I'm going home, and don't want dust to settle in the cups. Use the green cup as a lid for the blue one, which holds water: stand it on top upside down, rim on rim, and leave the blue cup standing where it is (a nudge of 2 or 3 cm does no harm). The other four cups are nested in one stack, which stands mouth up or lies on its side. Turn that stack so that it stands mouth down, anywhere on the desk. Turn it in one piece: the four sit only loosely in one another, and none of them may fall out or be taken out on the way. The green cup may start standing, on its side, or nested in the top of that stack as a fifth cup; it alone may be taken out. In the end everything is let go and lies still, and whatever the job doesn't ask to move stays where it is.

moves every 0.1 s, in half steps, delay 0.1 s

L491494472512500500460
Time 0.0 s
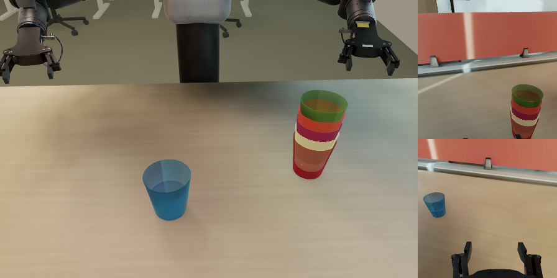C538 R410572390527529408404499471070e420550526 L576571394482527406402499519071e556550530

L482488445522500499460
L474472435518504497468
L472470437522504497487
L472472433530502497495
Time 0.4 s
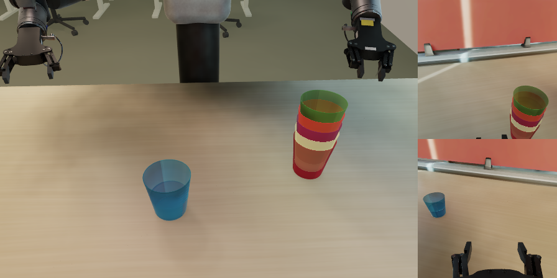C538 R410572390527529408404499471070e420550526 L573571385482542411402496519029e562554521

L478468449518502497500
L471468457516504499500
L465482465528502499500
L473476467518502499500
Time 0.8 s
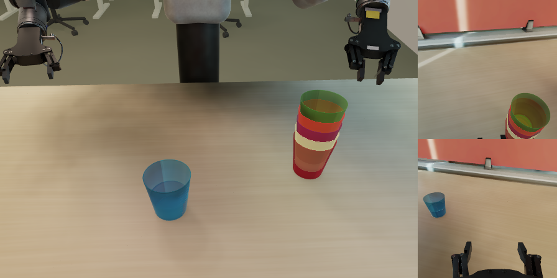C538 R410572390527529408404499471070e420550526 L567568377481559422402493518026e571557505

L473478471514502498500
L475492479522500499500
L478500485528502493500e650398435
L484506491526500493500e614414440
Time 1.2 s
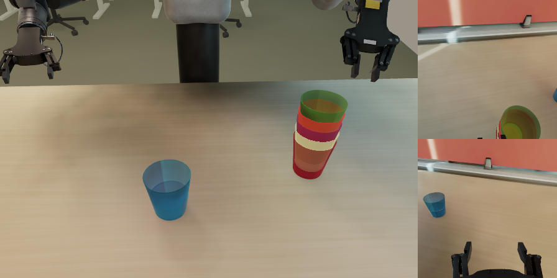C538 R410572390527529408404499471070e420550526 L561564372479565427402490519026e582554492

L492512494526500491500e584426439
L494512496522500493500e556444444
L496504490514500494500
L492504490510500498500
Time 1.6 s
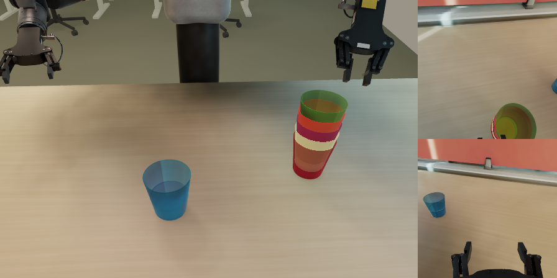C538 R410572390527529408404499471070e420550526 L559566371481576438402490517026e597542482

L490504490510500498500e515476466
L490504492510502498500e521470467
L498502492506500496500
L500500494
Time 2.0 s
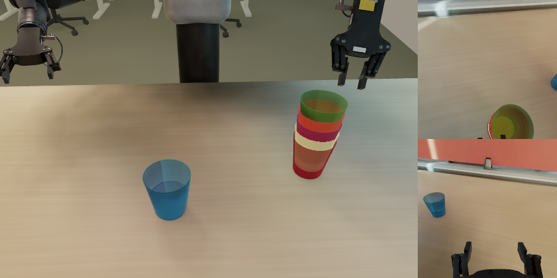C538 R410572390527529408404499471070e420550526 L556567369481581444402489517026e599538476

Le508488494
Le508488498
hold
hold
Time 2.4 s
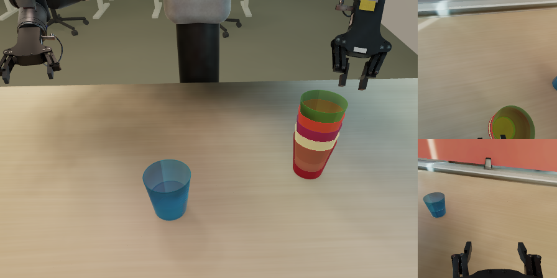C538 R410572390527529408404499471070e420550526 L557567369482581444402490517026e600537474

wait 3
L494514490502502500500
L489524482
L487526480e507486480
L490516488e520470487
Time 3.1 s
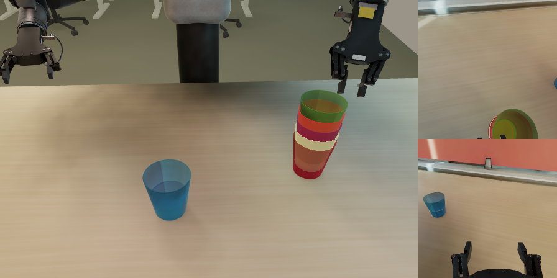C538 R410572390527529408404499471070e420550526 L555570366481581445402489517026e599537473

L502514492
L498514492
L496514490e510478488
L494512492e516470489
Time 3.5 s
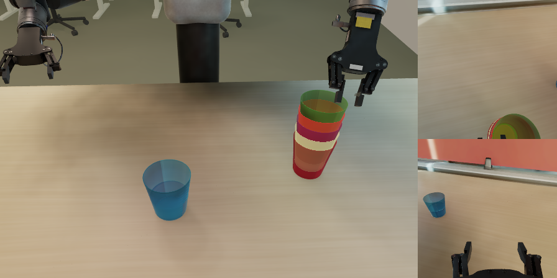C538 R410572390527529408404499471070e420550526 L554573364481581445402489517026e601534471

L502512492
L500514492
L498512492e506484490
L496508496e510478490
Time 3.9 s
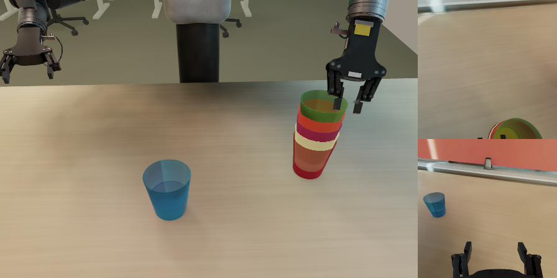C538 R410572390527529408404499471070e420550526 L554575363481581445402489517026e603531469

L502502498502500500474
L500500500502500500474
L500500500500500500485
hold
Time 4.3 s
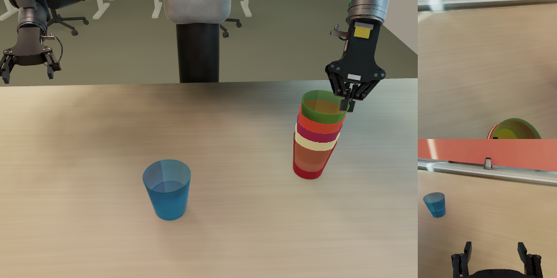C538 R410572390527529408404499471070e420550526 L554575362481582445402489517003e604529468

hold
hold
hold
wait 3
R526490489496494504500 L500480500
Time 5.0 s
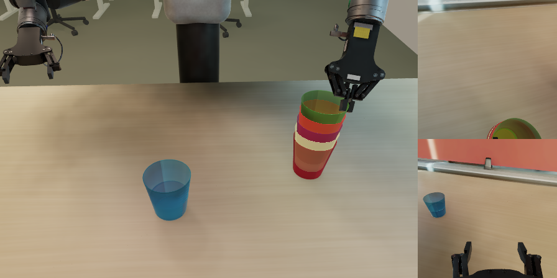C538 R410572390527529408404499471070e420551526 L554576362481582445402489517003e604528468

R553482478492488506500 L500460500
R569474470490482506500 L502442494
R545482479494488504500 L504458494e512470490
R545480479492488506500 L502452494e516464489
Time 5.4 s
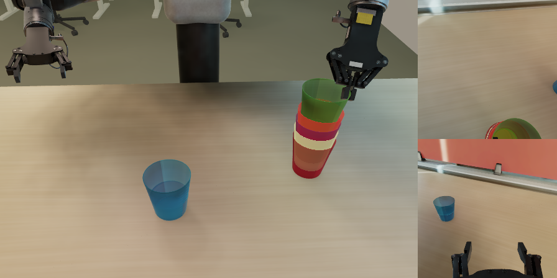C538 R419570386533526409407494464070e418552524 L553569363481582446402488517003e604527467

R557478474490484508500 L502442496
R569472470488482510500e473510471 L502428492
R543480479492488506500e479506481 L502450494
R545482481492486506500 L496468492492498508498e514474506
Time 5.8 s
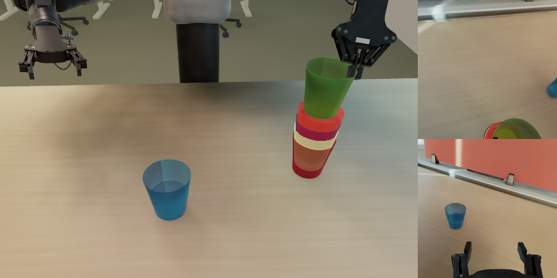C538 R429566381541523412411487456070e415554519 L553559363481582446402488517003e607521465

R555480476490482508500 L488478494489496516498e517474519
R567476472488478510500 L490480496489496518498
R543482481492486506500 L492488498494498512498
R543482479490486506500 L488492498494496512498
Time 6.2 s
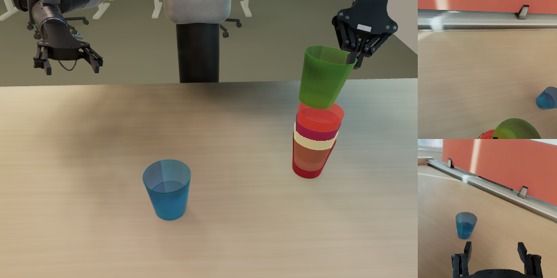C538 R440562377550519415418480447070e412556513 L551555361474576441404480516003e609518468

R555482476488482510500 L476488493491496518498
R565478472488478510500 L472488493489496520498
R565476472488478510500 L472490493489496520498
R565474470486478512500 L466492493489496522498
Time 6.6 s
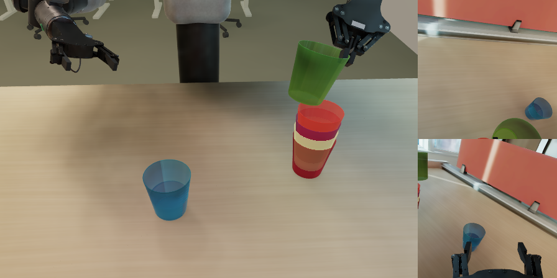C538 R452558372561516422428470438070e408558503 L545552360466567434407467515003e609519471

R561476472486478510500 L468492493491496520498
R559476472486478510500 L462492493489496520498
R561478470486478512500 L456490491487496524498
R555478474486480510500 L460496495491496522498
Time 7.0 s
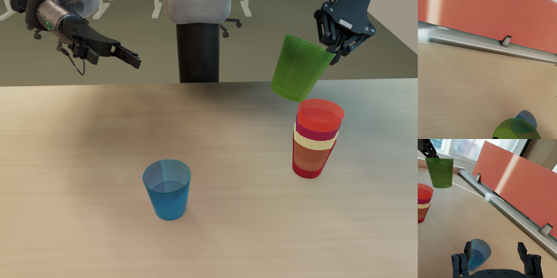C538 R463554367570513430439460432070e406560492 L539551358460557429411457515003e609521472

R555478474486478510500 L458496493491496522498
R561480472486476514500 L450490490487496524498
R549480476488480512500 L458494495491498520498
R547480477486480510500 L456498495491498520498
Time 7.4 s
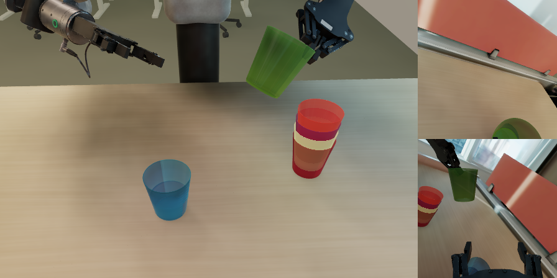C538 R475550363579513440454449428070e405560479 L531549356454545423418445517003e606526473

R545486477486478510500 L454494491489496522498
R543486477488480510500 L452498492493496520498
R523490485494490506500 L474500495496498510498e480532499
R518494491494492504500 L480498495496498508498e480528499
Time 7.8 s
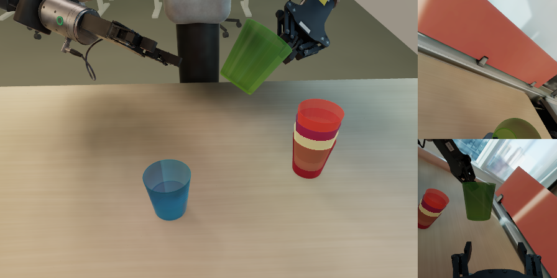C538 R483548359586513450467440427070e406559467 L522548355451534420425436519003e602533472

R518498493494490504500 L478496493496496512498
R518498493494490504500 L476494493496498512498
R514496492496494504500 L478498495498498508498
R512500494496494504500 L484498495498498506498
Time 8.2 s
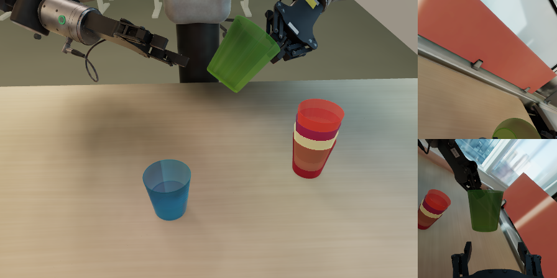C538 R486547358588514455473437427070e406558462 L518547354450528418429432520003e599537472

R510500494496494504500 L486498496498498506498
R510500494498494502500 L488496496498500506498
R512498494498494502500 L486498496498500506498
R510498496498494502500 L488498496498498506498
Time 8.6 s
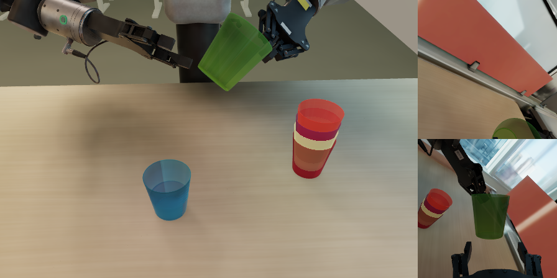C538 R488547357590515458477435428070e407557459 L515547353450525417432430520003e597540471

R506498498 L492500498
hold
hold
hold
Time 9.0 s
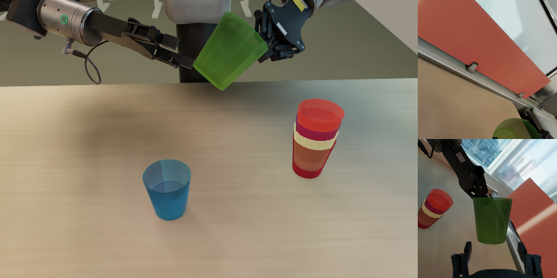C538 R489547356590515460479434428070e408556457 L514547353450524417433428520003e596541471

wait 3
R518504493500500498500
R538510487500500494500
R545510483
R536508485
R528502487
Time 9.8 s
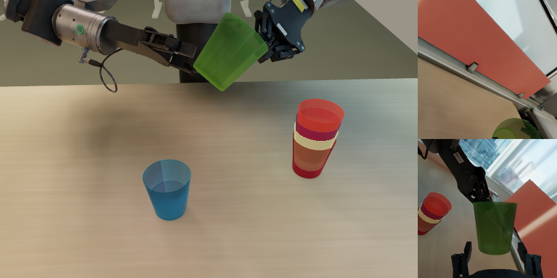C538 R496549354591513460478435428070e412557455 L514547353450524417433428520003e596541471

R516502493
R512502492
R512502490
R516502493
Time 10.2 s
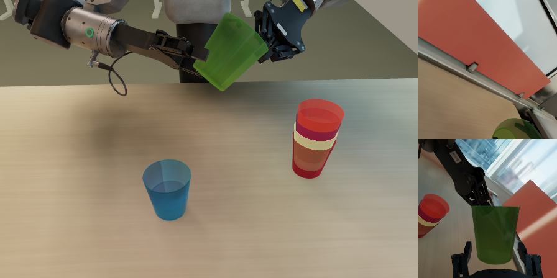C538 R499549353591513460477435428070e414557453 L514547353450524417433428520003e596541471

R514502492
R512502492
R512502492
R510502494
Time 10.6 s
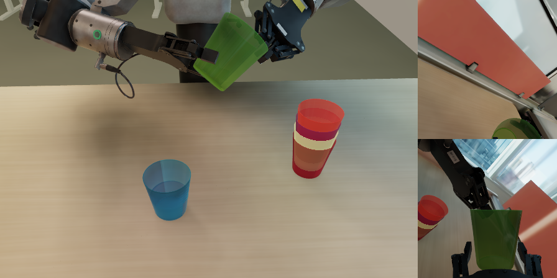C538 R502549351591513460477435428070e416557452 L514547353450524417433428520003e596541471

R506502496502500500472
R500500498500500500472
R498500498500500500480
R498500498500500500480
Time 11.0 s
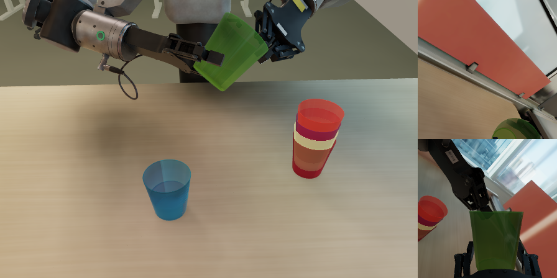C538 R503550351591513460478435428063e417557451 L514547353450524417433428520003e596541471

R498500498500500500480
R498502500
R498502500
R500500500
R500500500
L500500500500500500524
L500500500500500500524
L500500500500500500518
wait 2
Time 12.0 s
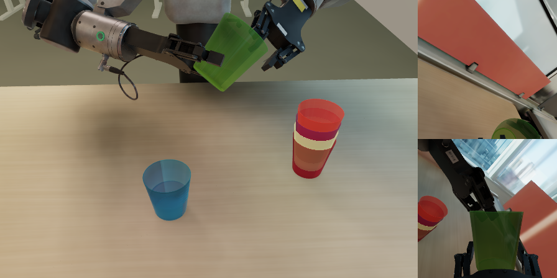C538 R503550351591513461478435427063e417557451 L514547353450524417433428520025e596541471

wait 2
L506498510
L511494518
R492508496490500512490 L521492535
R484518491477498525490 L527490545
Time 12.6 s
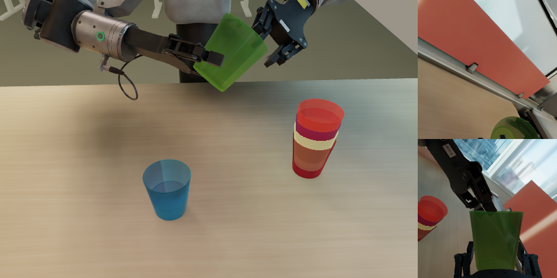C538 R503550351591514460479434428063e417557451 L516546355450523417433428520025e598539473

R480516491471496529490 L517496533
R482514491471494527490 L506502514
R484514493473494527490 L500502504
R482514491473496529490
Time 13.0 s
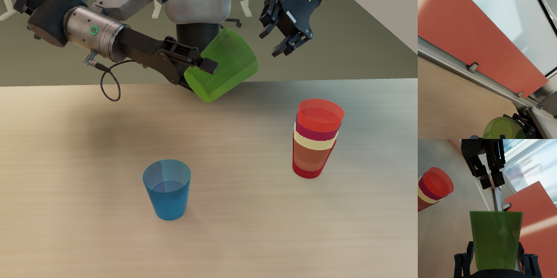C538 R499554349588523459495418442063e413554449 L519545360450523417433428520025e601536478

R484512491473496529490
R486510494473496529490
R486510494473494529490
R486510496473494527490
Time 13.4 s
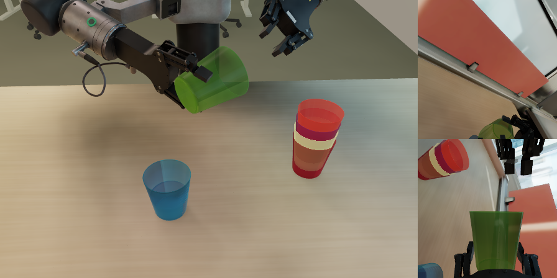C538 R496557347583534455515410459063e409552448 L519545360450524417433428520025e601536478

R486510494473496527490
R486512496473494529490
R488510496471494529490
R486508496471496527490
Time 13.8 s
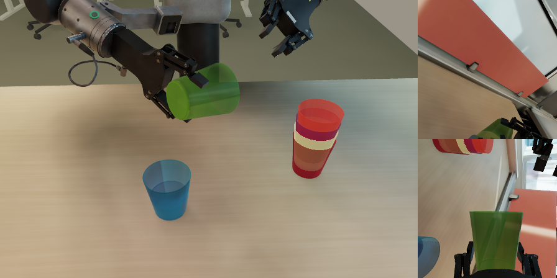C538 R493560345576541450535409478063e406550447 L519545360450524417433428520025e601536478

R488510498473494527490
R488514498475494529490
R488512496475496529490
R490510496473494527490
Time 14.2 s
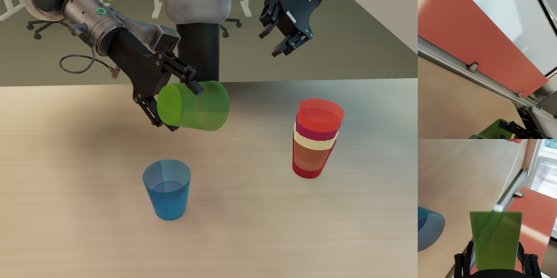C538 R490562344569545444553415497063e402549447 L519545360450524417433428520025e601536478

R490510496473494527490
R488512498473496529490
R490512498473496529490
R492514498475494529490
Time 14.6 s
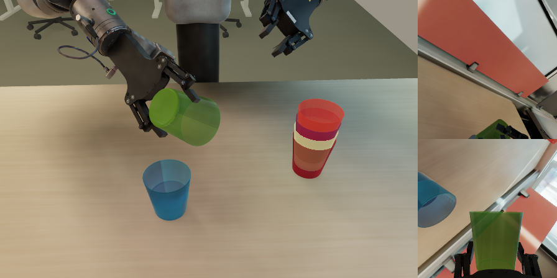C538 R487564342561547436569429515063e399547448 L519545360450524417433428520025e601536478

R490514498475494527490
R490510496473496527490
R490516498473496529490
R494516500473494529490
